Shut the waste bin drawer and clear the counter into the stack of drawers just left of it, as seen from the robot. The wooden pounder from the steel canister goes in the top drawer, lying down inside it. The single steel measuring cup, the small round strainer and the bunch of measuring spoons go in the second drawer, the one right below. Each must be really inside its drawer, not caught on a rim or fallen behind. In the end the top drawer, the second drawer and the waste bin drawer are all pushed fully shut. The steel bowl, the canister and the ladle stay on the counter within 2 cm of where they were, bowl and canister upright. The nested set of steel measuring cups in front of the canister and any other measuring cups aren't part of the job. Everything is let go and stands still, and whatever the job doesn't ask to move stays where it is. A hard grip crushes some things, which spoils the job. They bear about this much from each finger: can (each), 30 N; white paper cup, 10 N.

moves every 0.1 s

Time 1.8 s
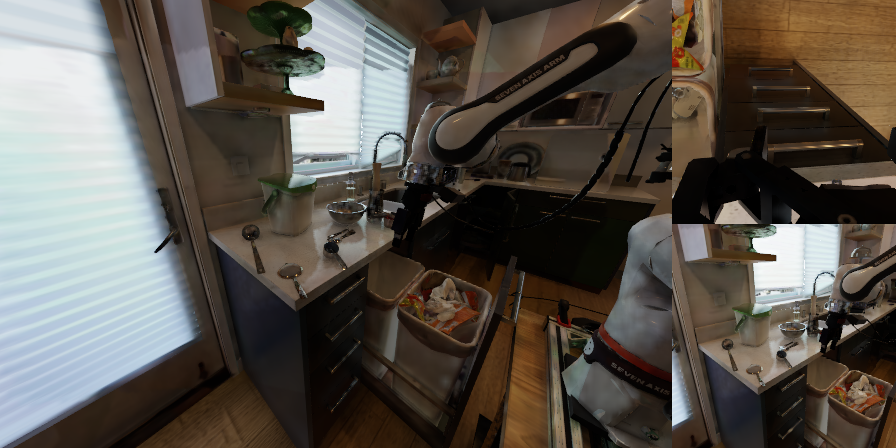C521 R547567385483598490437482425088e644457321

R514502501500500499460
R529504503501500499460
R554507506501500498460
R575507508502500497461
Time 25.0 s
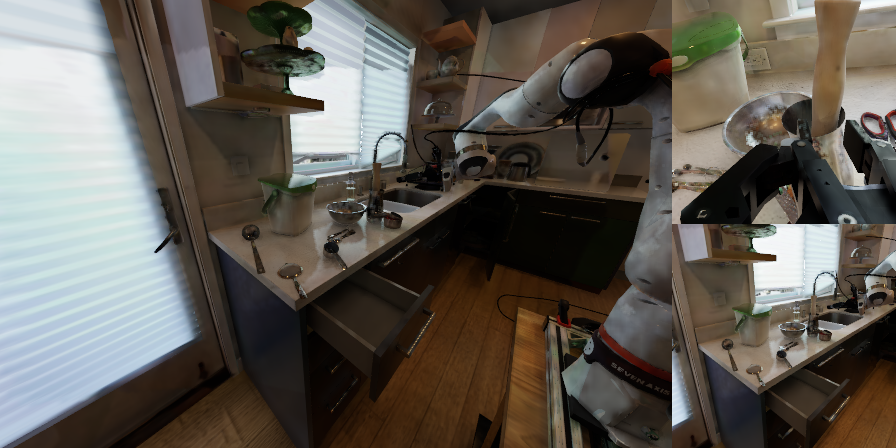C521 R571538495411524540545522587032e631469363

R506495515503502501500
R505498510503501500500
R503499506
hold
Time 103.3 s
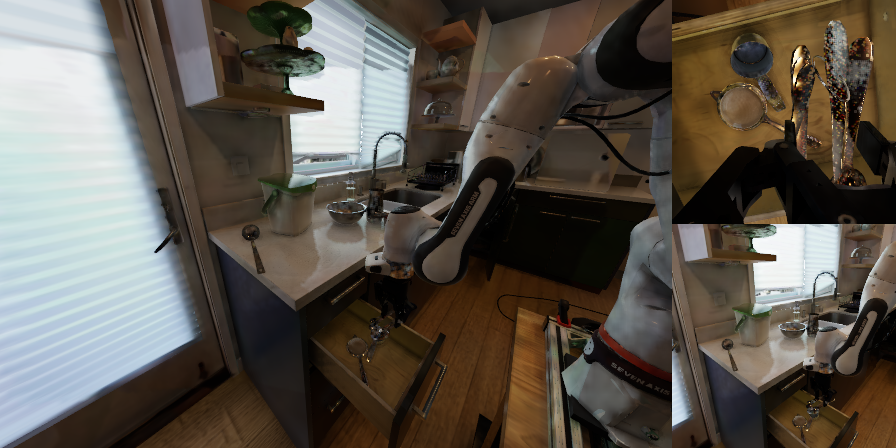C521 R543628375500600500555500416050e604471346

R511585484
R508581489
R504572494
R500565497
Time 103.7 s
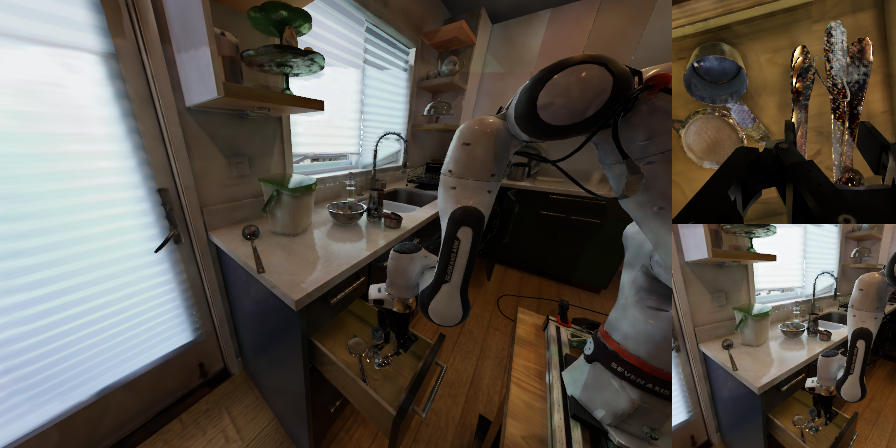C521 R546648372500600500553500415050e590484353

R499554498
R499546498
R499535497
R499527497
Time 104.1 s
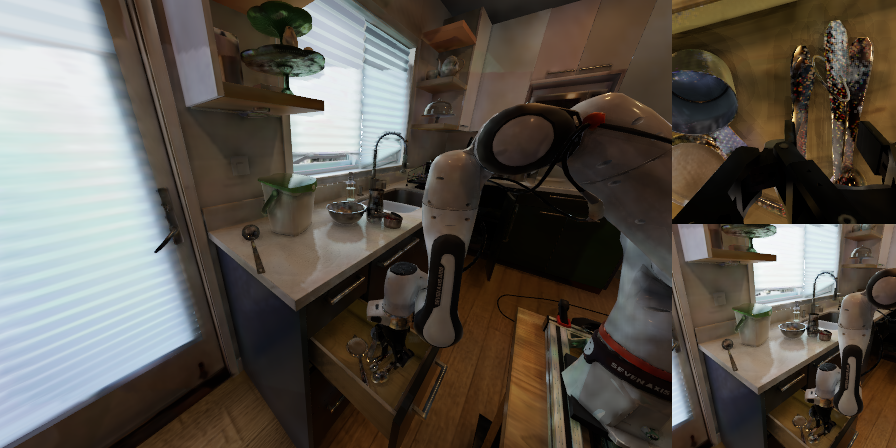C521 R546665372500600500553500415050e580498356

R500515496
R501506496
R501500495
R502497495
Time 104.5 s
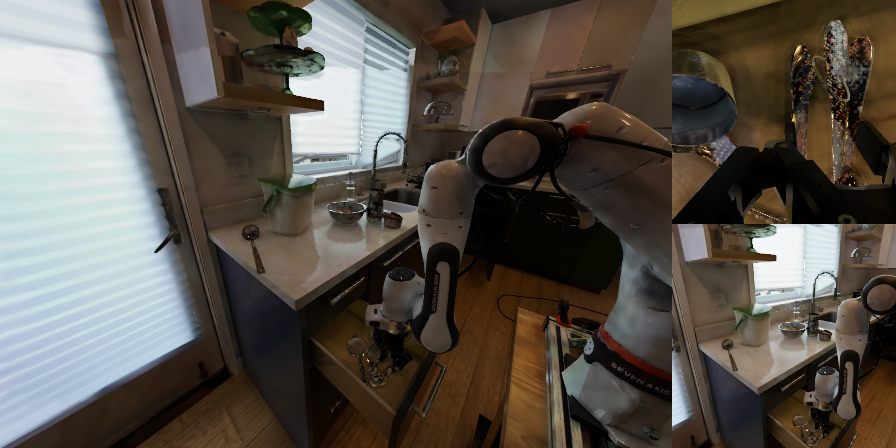C521 R545668372500600500553500415050e578502357

R503496495
R504497495
R504497495
R505497496
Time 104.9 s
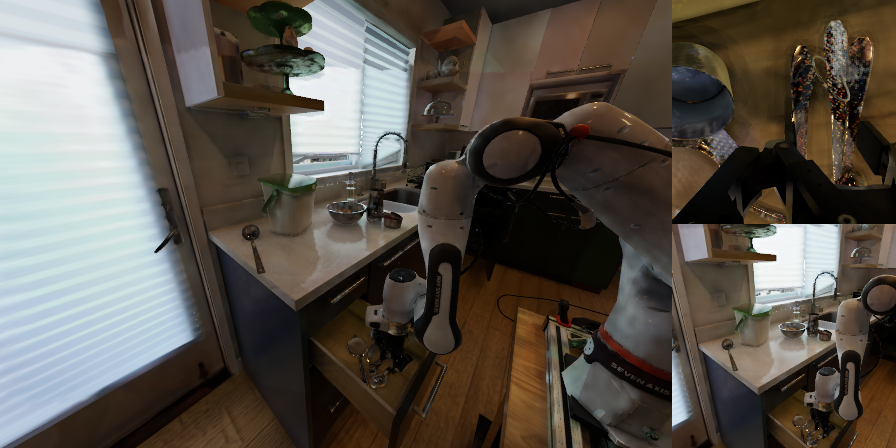C521 R545668371499600501554501416050e578502357

R504497497
R503497499
R501496500
R500496501
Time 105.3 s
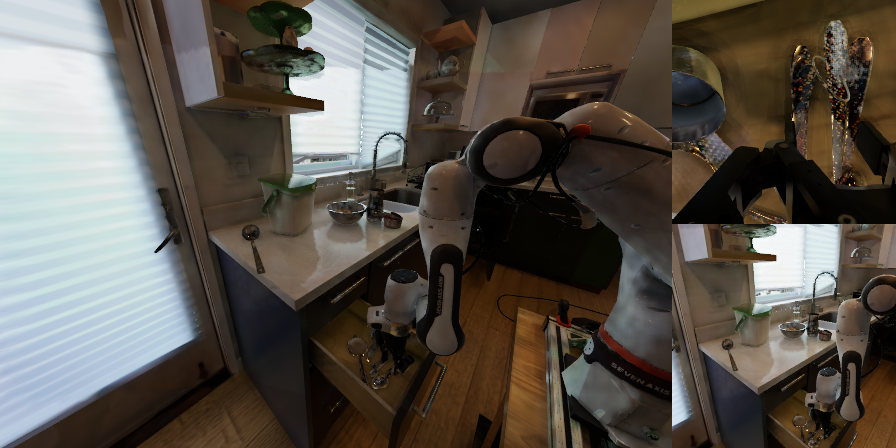C521 R546668371499600501554501416050e578502356

R500496501
R500498500
hold
hold
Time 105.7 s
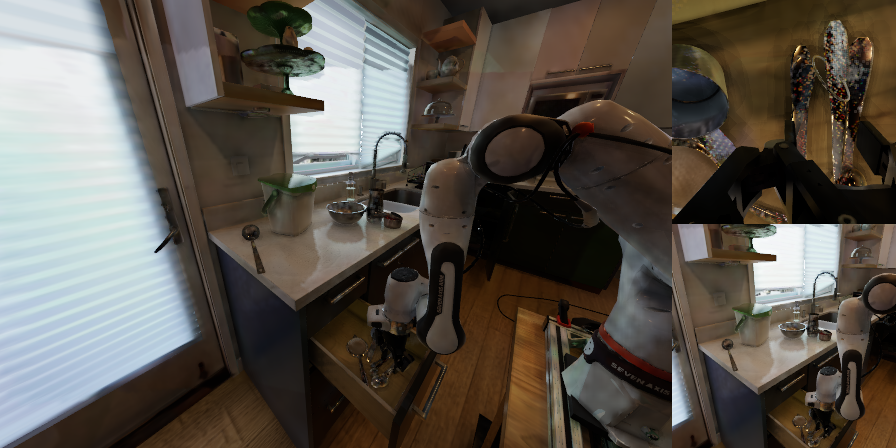C521 R546667371499600501554501416050e578501356

hold
hold
R500500500499500499519
R500500500499500499519
R500486499499500499519
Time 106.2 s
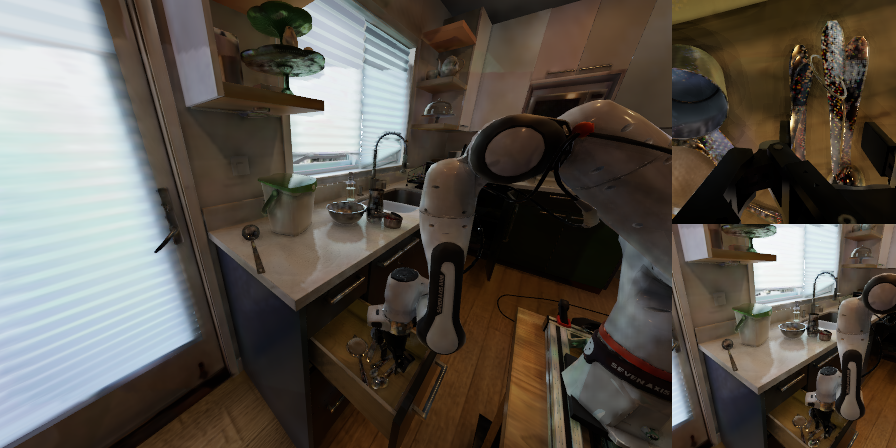C521 R546667371499600501554501416062e579500356

R499471499499500499513
R500447495
R502428491
R511418477
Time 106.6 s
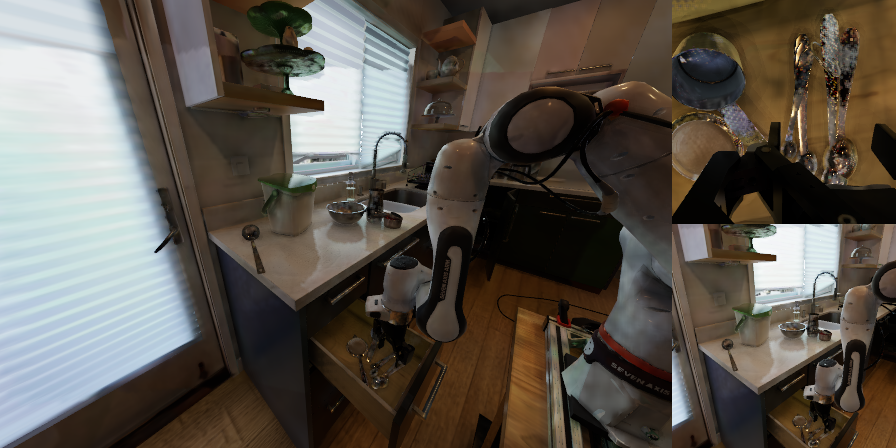C521 R544655371499600501555501416070e585490353

R521415465
R531426454500504499500
R536437449501509498500
R537457452502519497500
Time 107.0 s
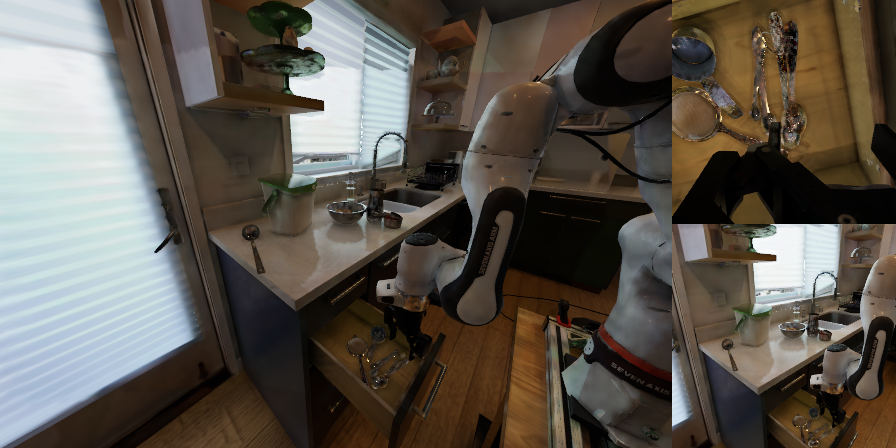C521 R550635359500600501550501414070e599473342

R534472457504527496500
R530485464505534495500
R527493469506538495500
R524498472506540495500
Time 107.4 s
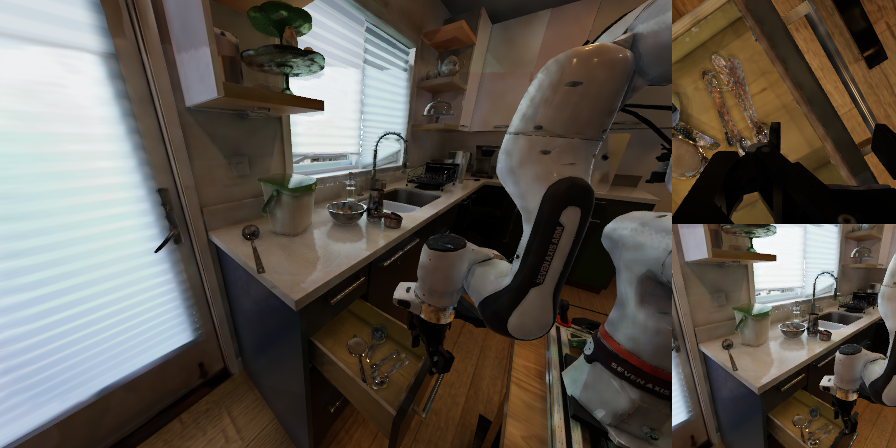C521 R559631348506600505519504402070e605466330

R522500474507541495500
R522500475507542495500
R521500475507542495500
R521499475507542495500
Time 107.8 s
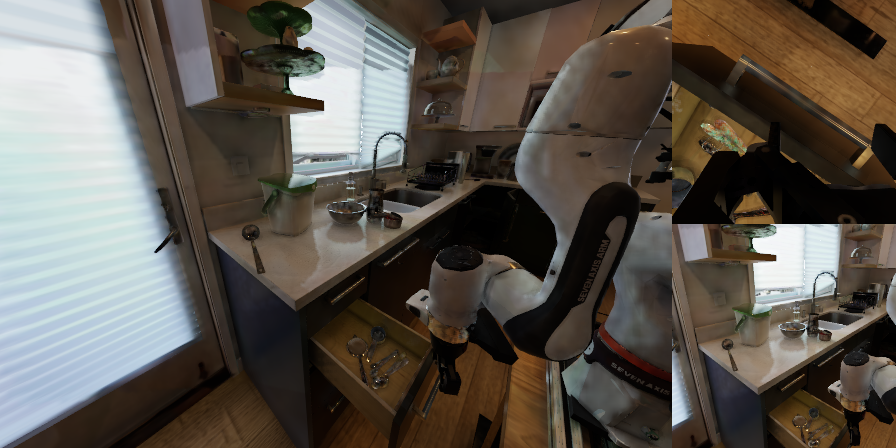C521 R567632339514599508478511403070e605466324

R521499475506542495500
R519502476506540495500
R518506477505538496500
R513518482504530496500
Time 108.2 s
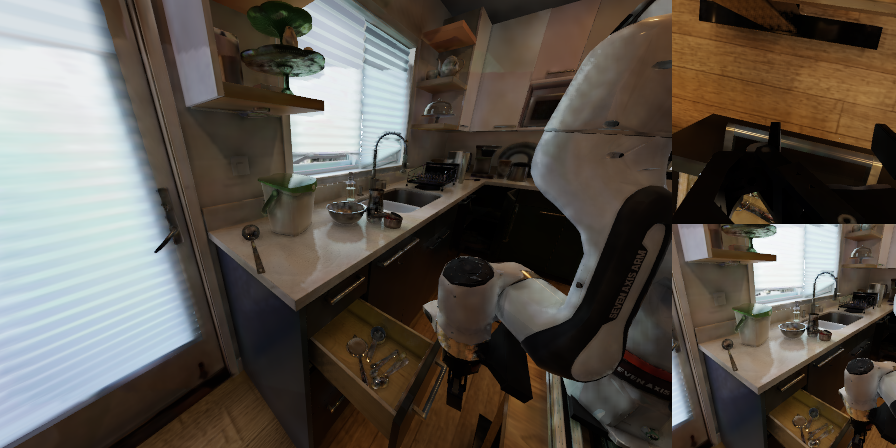C521 R573633332521598507443518420070e605466319

R509530487503522497500
R503547494502513497500
R497561500502508499500
R491562507502504499500
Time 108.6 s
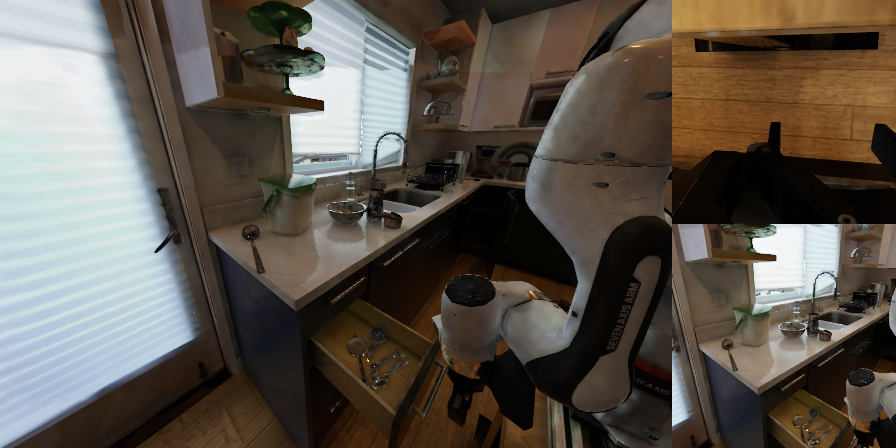C521 R576641329524597505433520429070e596471317

R487559511
R483546513
R478534514
R475522516
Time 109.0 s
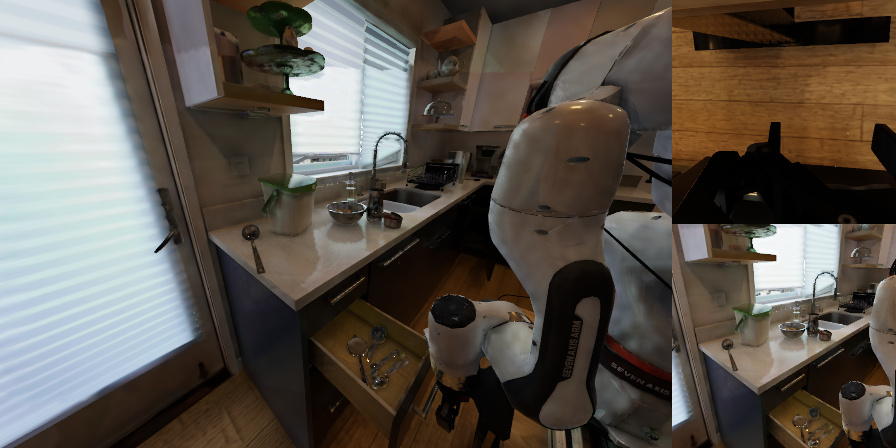C521 R574652332525597507432523431070e584481317

R473515517
R472511520500500502500
R473509523501500502500
R467508531505503504500
